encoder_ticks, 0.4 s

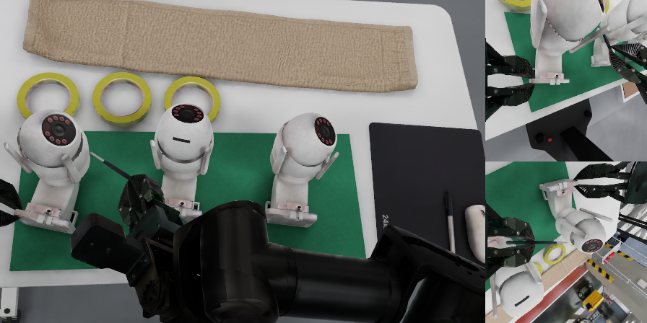R joints -38 -26 73 -127 -60 66 -65, 389 50 116, 76 27 -59, 61 -60 51, 7. L joints -37 66 -57 -97 11 3 -68, 362 241 57, -14 -51 -85, -97 23 2, 10. Camera 152 -3 851, 35 -15 -93, -5 -99 14
1611,1748,2878,607,1361,2799,1308,7,1623,2799,1402,940,2169,2080,1277,10

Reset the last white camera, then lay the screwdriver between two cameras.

1668,1821,2706,676,1137,2837,1214,0,1623,2799,1402,940,2169,2080,1277,0
